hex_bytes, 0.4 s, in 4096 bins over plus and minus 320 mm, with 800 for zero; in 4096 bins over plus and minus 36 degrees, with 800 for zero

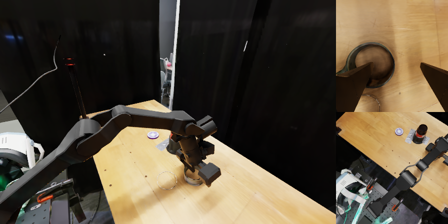R 138 443 345, 37 92 -10, 43 -27 -86, 86. Camera 485, 2 46 89, 100 -4 0

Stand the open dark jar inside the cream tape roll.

7F381E781800800800001
